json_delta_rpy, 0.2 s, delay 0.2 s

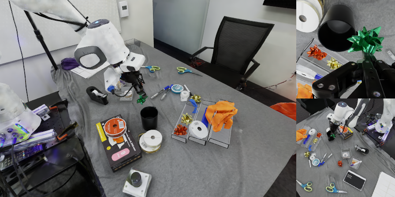R 522 -269 172, 33 -15 -93, 33 94 -3, 4. Camera 258 -721 617, 40 63 -67, 82 -57 -5

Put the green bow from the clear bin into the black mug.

{"arm": {"position": {"x": -0.1, "y": -3.4, "z": -0.5}, "rotation": {"roll": 0.2, "pitch": -0.1, "yaw": -0.4}, "grip": 0.00}}
